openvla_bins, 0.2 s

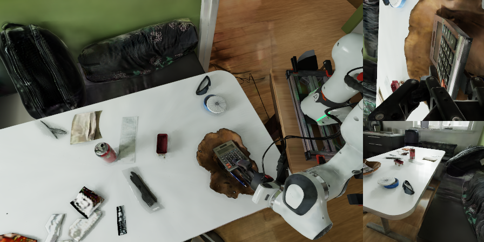R 231 180 794, -44 -36 82, 37 76 53, 34. Camera 878, 0 -45 -89

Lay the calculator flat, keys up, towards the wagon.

127 127 129 128 128 129 99
